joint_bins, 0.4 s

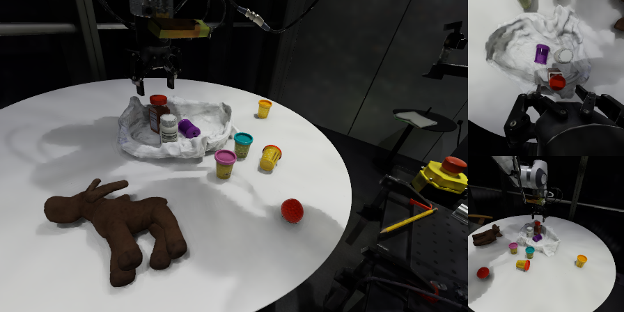R joints 6 61 5 -55 -5 117 10, 780 118 123, 1 0 -100, 0 100 0, 83. Camera 287 464 351, 45 -69 -57, -78 -61 13

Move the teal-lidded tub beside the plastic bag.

119 75 127 52 130 169 139 253
